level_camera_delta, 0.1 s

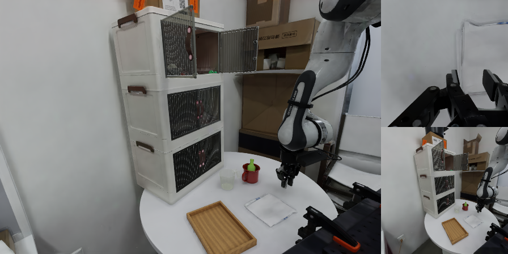R 394 499 699, 0 100 0, -90 0 -44, 36. Camera 600, -2 29 96, 100 6 0

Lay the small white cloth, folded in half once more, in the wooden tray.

R498514500500500500501
